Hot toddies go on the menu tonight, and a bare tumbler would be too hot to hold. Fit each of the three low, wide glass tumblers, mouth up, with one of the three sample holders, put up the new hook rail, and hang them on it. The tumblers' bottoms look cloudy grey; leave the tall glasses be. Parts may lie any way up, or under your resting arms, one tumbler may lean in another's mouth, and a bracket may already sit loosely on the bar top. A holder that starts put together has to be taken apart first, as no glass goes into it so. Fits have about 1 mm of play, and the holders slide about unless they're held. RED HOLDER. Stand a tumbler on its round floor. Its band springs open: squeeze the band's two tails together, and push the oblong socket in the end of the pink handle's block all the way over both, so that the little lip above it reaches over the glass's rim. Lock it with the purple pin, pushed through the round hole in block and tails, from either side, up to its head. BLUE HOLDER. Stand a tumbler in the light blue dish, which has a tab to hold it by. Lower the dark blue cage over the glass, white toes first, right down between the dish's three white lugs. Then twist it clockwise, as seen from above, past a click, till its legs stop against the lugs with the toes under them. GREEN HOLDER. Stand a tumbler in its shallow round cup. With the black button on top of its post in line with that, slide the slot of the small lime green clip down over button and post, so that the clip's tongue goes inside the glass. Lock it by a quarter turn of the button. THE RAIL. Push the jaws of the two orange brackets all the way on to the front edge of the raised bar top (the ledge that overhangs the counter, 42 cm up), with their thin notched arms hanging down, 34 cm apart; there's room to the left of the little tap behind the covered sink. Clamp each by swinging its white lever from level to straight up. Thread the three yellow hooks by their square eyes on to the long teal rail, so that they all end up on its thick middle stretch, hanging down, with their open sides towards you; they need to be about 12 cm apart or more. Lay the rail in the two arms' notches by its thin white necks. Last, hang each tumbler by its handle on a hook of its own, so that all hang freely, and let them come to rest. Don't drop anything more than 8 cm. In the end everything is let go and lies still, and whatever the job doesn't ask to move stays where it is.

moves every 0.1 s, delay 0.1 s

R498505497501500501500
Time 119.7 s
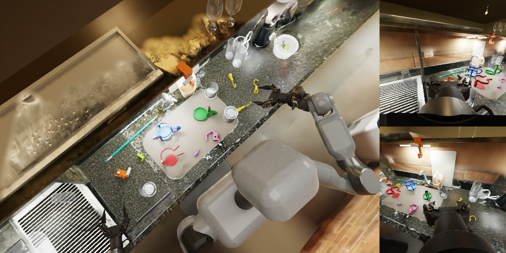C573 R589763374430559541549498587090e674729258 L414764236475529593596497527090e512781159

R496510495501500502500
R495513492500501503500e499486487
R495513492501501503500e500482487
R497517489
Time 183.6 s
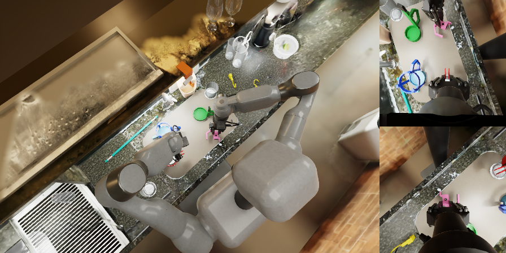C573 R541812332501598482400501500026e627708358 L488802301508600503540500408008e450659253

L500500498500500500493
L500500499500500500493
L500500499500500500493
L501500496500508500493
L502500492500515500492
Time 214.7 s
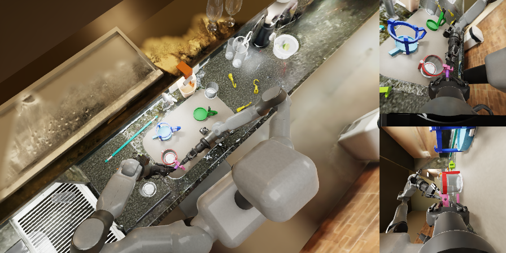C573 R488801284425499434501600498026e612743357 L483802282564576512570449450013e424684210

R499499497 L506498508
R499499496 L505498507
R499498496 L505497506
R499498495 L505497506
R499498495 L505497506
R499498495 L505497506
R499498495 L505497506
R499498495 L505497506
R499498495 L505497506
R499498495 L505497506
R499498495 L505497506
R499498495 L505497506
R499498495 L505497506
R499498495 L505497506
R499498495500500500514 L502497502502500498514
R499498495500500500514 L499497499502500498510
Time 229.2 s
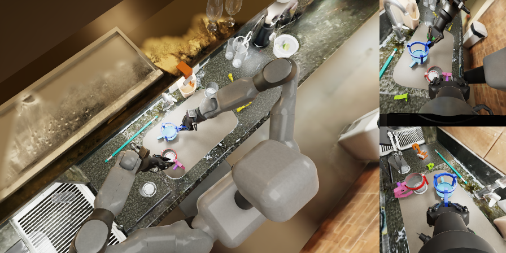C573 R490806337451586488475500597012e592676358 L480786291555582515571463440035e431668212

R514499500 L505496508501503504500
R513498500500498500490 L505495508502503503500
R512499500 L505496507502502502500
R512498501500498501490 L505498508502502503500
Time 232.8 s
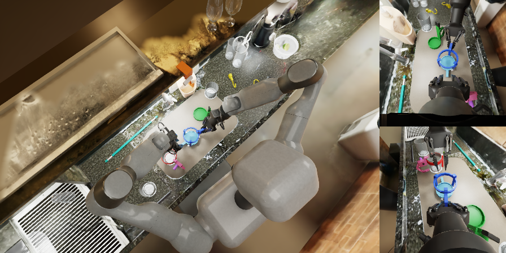C573 R519812334454586477457501590012e615677354 L490802318530593523563499423035e440667248

L502505500e496508502
L502505501
L500505502
L500505502500501501500
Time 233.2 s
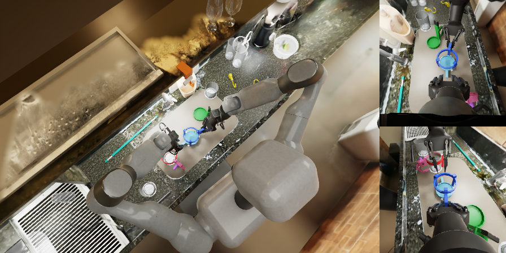C573 R519812334454586477457501590012e615677354 L491804318529593522563499422035e440669249

L501505502
L501505502
L501505502501500501500
L501504502
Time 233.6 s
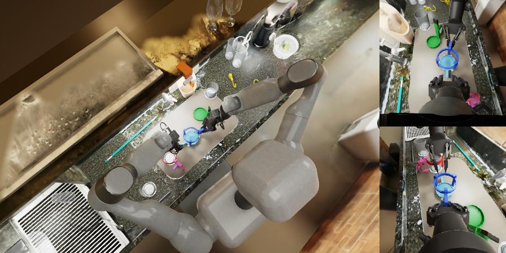C573 R519812334454586477457501590012e615677354 L490806319528593523562500422035e440670251

L502502499e496505499
L502501499e496505498
hold
hold
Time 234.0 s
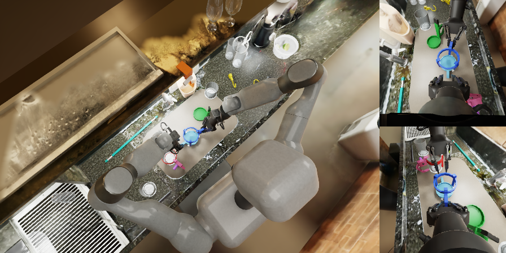C573 R519812334454586477457501590012e615677354 L491806319528593523562501422035e439671251

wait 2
L499508495499501501500
L499514492497502502500
L502517495
L503515502
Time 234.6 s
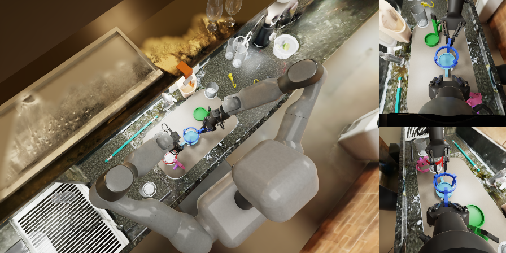C573 R519812334454586477457501590012e615677354 L491810317527594520561500421035e439673253

L502513504e495515505
L502510504e495513502
L502507504
L501505504
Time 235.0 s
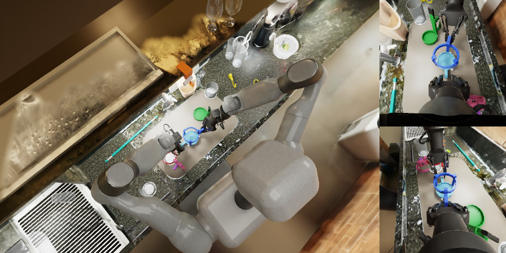C573 R519812334454586477457501590012e615677354 L492815318527594520561499421035e438678255

L500505503
L500505503
L501505503
L501505503
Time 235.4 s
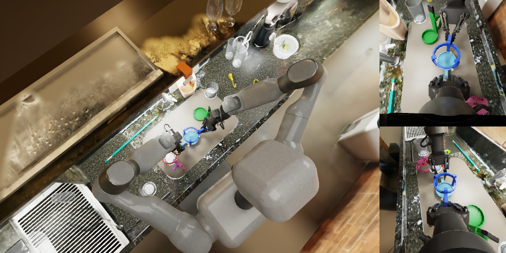C573 R519812334454586477457501590012e615677354 L493817318526594520561499421035e438679257

L501503502
L500501502
L500500502e497503498
Le497503498
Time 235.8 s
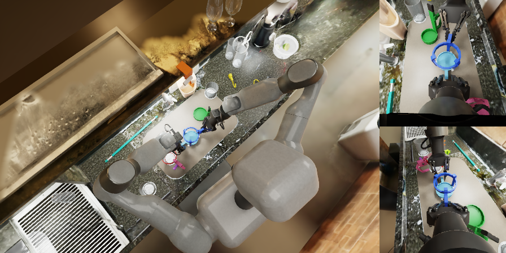C573 R519812334454586477457501590012e615677354 L493818318527594520560500420035e438680257

hold
hold
hold
L500500500500500500465
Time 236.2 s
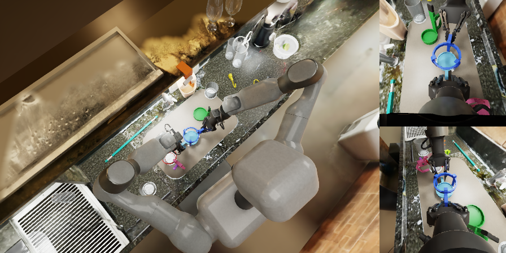C573 R519812334454586477457501590012e615677354 L493818319527594520561500421035e438681257

L500500500500500500465
L500500500500500500477
L501500499500500499487
L500500499500500499487
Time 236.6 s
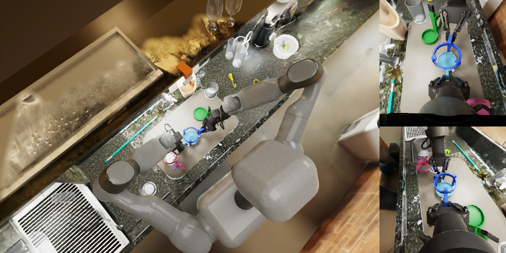C573 R519812334454586477457501590012e614677354 L493818319527594520561500421014e438681257

L500501499500500500487
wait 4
R499500503500493500490
R497500506500487500490
R496500505500491500490
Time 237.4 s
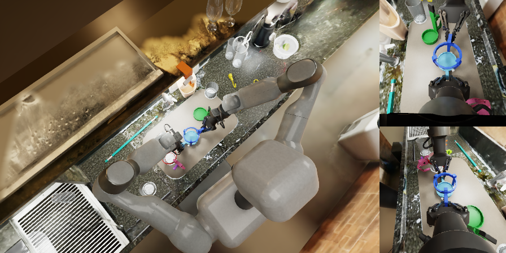C573 R519812336456586473449501586012e613677355 L493818319527594520561500421015e438681257

R496500504501491500490
R496500503500488500490
R496500504500488500490
R495500504500490500490
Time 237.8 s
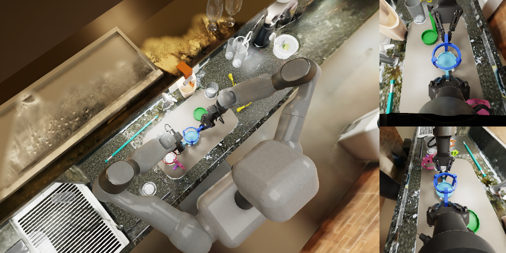C573 R517812337460586468438501578012e607676356 L493818319527594520561500421014e438681257

R495500504500490500490
R495500504501491500490
R496500503501492500490
R496500503500492500490
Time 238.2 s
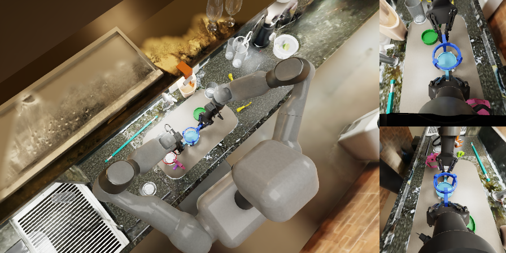C573 R516812339465586464429500570012e602676357 L493818319527594520561500421014e438681257

R496500503500492500490
R496500503500491500490
R496500503500491500490
R496500502500494500490
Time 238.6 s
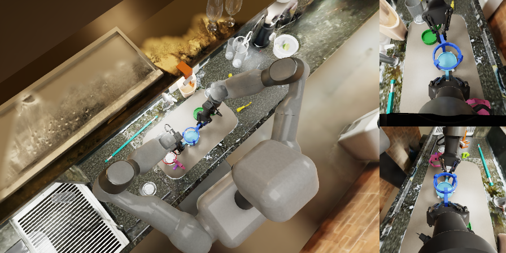C573 R515812340470586459421501561012e597676357 L493818319527594520561500421014e438681257

R496500502500494501490
R496500502500492501490
R495500502500492500490
R494500502500492500490
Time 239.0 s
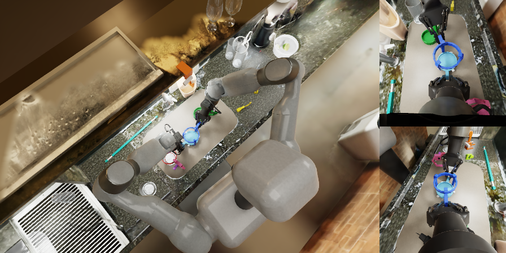C573 R514812341473586457415501553012e593677358 L493818319527594520561500421014e438681257

R496500502501494500490
R498500501
hold
hold
